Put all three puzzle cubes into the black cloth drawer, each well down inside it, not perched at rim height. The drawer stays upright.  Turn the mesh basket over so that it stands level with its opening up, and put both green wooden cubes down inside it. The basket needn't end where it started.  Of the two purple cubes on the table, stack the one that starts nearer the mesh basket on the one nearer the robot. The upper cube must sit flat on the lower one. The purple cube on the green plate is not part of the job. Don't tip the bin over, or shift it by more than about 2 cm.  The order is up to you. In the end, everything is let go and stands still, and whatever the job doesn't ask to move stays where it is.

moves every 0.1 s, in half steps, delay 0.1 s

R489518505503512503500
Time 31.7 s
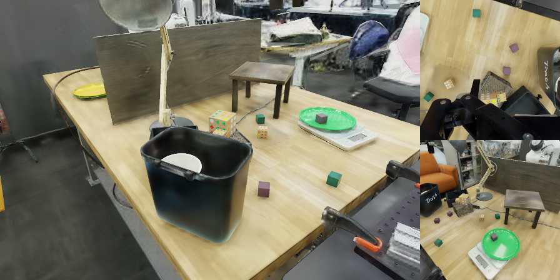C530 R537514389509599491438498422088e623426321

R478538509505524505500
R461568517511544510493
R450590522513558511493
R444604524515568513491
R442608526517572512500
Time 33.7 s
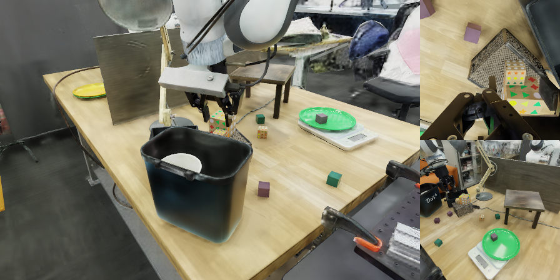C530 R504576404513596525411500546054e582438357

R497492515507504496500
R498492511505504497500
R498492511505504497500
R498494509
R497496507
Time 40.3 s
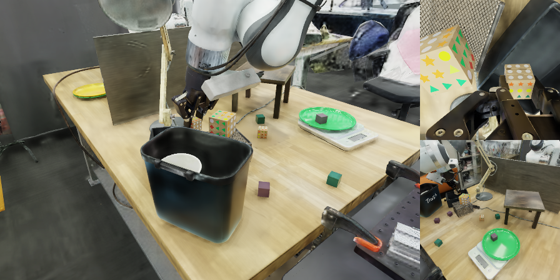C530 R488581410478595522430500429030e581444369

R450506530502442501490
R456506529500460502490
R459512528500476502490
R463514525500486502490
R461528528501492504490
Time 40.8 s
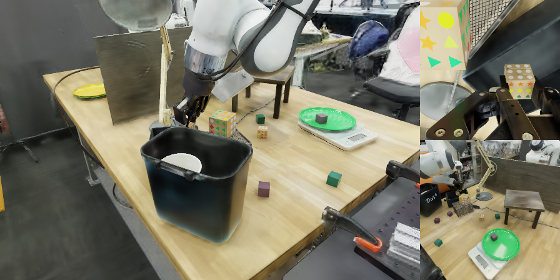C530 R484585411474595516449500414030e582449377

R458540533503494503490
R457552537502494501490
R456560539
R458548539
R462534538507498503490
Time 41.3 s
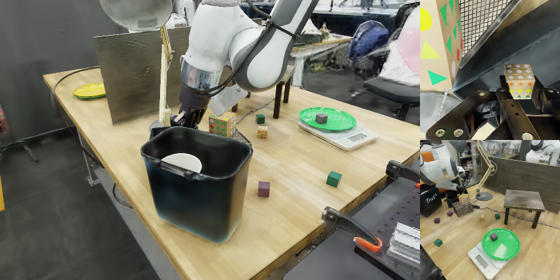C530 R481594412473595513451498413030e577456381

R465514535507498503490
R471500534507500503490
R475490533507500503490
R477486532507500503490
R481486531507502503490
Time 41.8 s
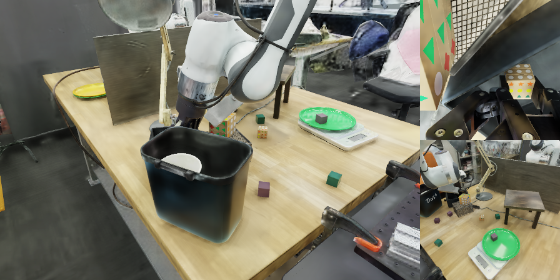C530 R479599413473595513452498412030e574461383

R480486529505502503490
R482486527
R483488525
R490492517
R496498509
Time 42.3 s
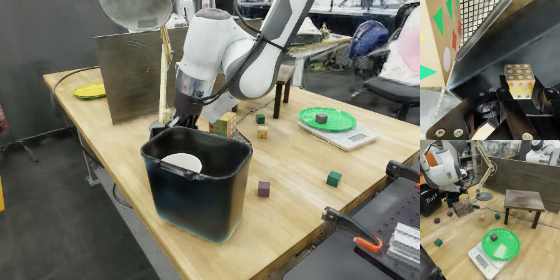C530 R477598416471595515451499413030e574461383

hold
R504504499
R504502499
R504500499
R504498501
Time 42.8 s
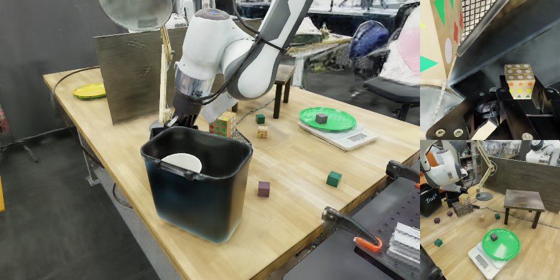C530 R476598416471595515451499413030e573461383

hold
hold
hold
hold
hold
R501498498500500500514
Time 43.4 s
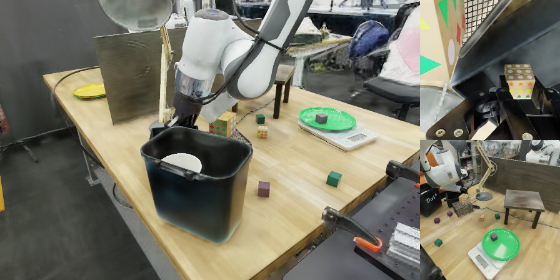C530 R476598417472595515451500413030e573461383

R501498498500500500509
R501498498500500500509
hold
hold
hold
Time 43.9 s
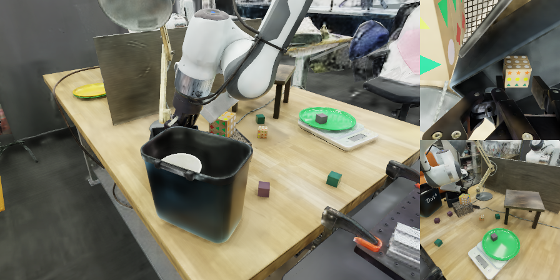C530 R476598417472595515451500413038e574461383

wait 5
R505488497
R509476494
R522438487
R537402481
R562384508500498498500
R584380535502492500500
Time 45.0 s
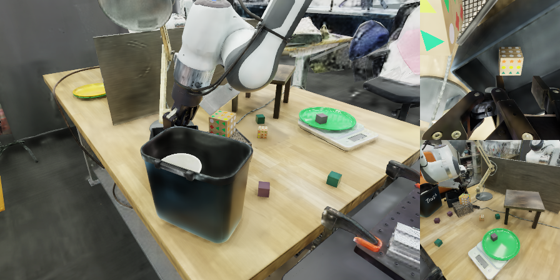C530 R477588416470594516451499413038e580455381

R608400567502488500500
R621422586502486501500
R636450587501484504507
R638466580501482506507
R643482567500482508506
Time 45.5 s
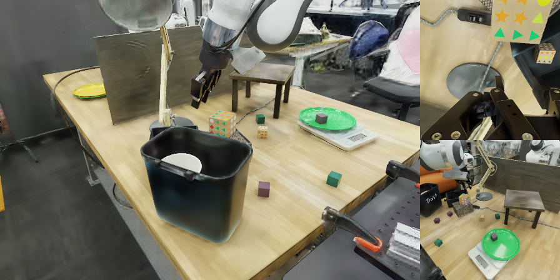C530 R495573430470594516455501410043e597445380

R641490559500482510500
R641506549501482514500
R639518541504482516500
R632540526502482516505
R621558516502482518505
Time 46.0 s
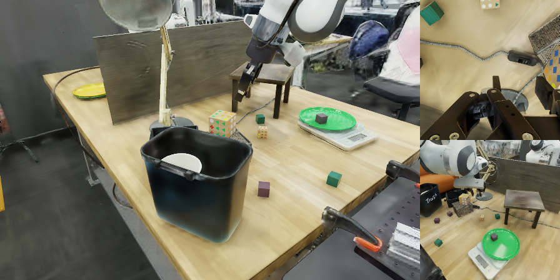C530 R525574441468594514464502407047e617443382

R608578505503480520506
R598590499503480520500
R564572501503486520500
R532548505504490518500
R500520510506494515500
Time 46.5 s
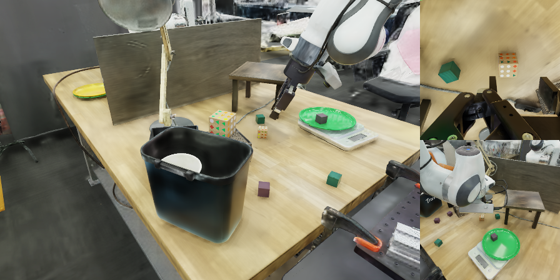C530 R548589440463592510473499404053e631449386

R489502513507496511500
R485494516506496509500
R488494517506498509500
R488494517506498509500
R488494517506498509500
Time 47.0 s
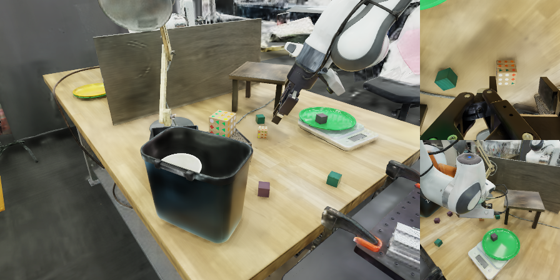C530 R548591440460591509474498403053e633452388

R491496514506498507500
R495500512
R498502509
R499504506
R499502504
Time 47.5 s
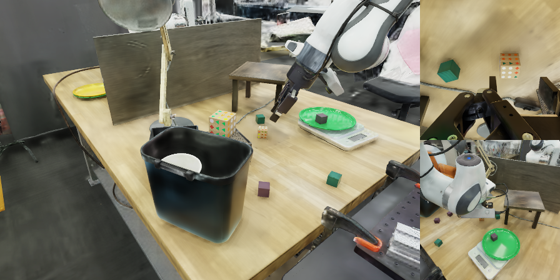C530 R547590441458590511475500403053e634452389

R499502504
hold
hold
hold
hold
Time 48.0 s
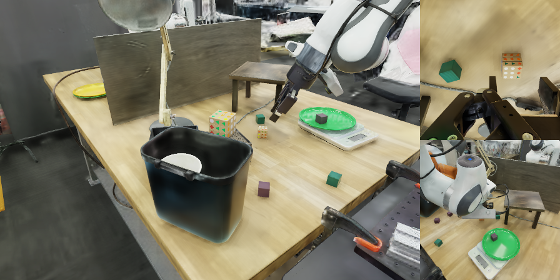C530 R547590442457590511475500403053e634453389

hold
hold
hold
R490520502500498498500
R477542506500496498500
R461568509
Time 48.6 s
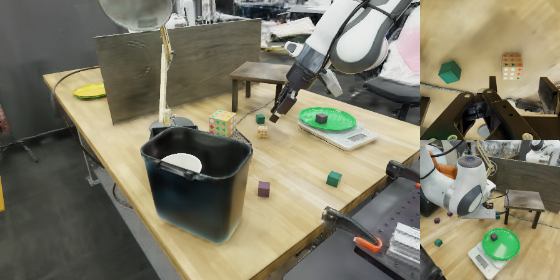C530 R547591442458590511475500403053e632454390

R447586511499496502500
R453576509
R465560508
R480536509
R492518508
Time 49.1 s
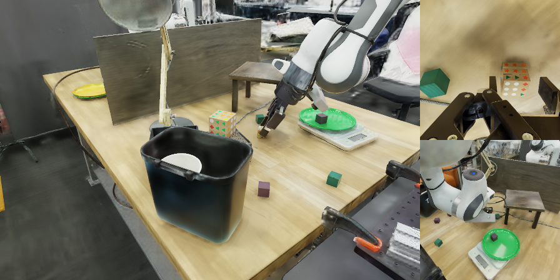C530 R540604442458590509479500402053e623461398

R497506507
R499502504
R496500501500502500460
R496500499498502500460
R498500499498502500460
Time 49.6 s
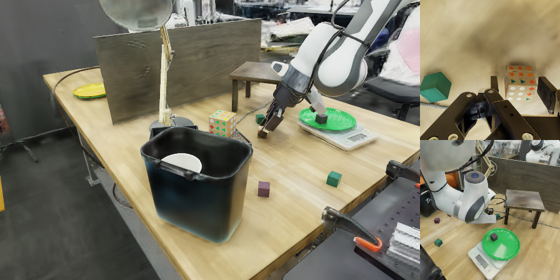C530 R540605444458590510478500402046e622463399

R498500499498502500460
R498500499498502500469
R498500499498502500470
R498500499500500500470
R498500499500500500470
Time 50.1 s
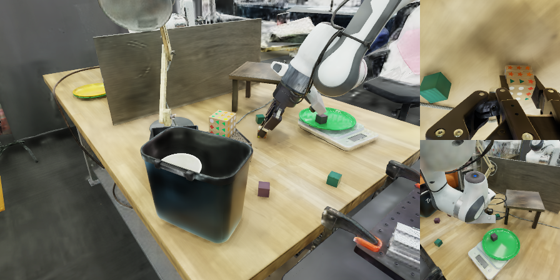C530 R540605444458590510477500403030e622463399

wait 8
R500478502
R497454503
R467422510500504500490
R446398517500506498490
R427388521499510494490
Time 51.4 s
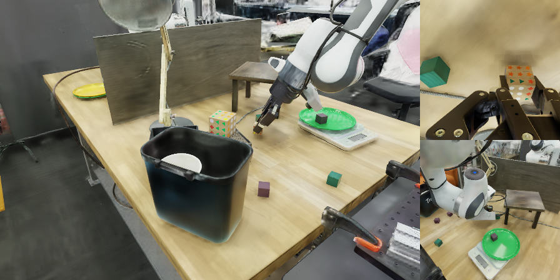C530 R534598445455589511476500403030e621461398

R413386523498512492490
R400396511498514492490
R391408501498514490490
R383430476498514490490
R379446459498514490490
